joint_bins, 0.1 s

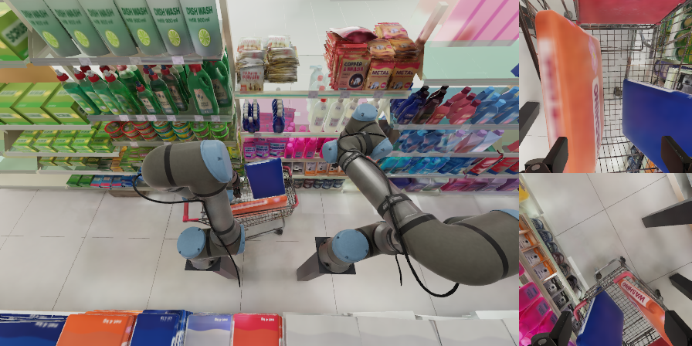R joints -74 -75 -122 -71 91 -226, 396 -321 -91, 1 2 -100, -89 46 0, 88. L joints -82 -105 -150 -9 80 268, 368 174 -344, 15 -14 -98, 98 17 13, 87. Camera -178 13 740, 51 4 -86, 2 -100 -3

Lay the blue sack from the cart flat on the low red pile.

121 126 137 119 127 128 255 128 128 128 128 128 128 255
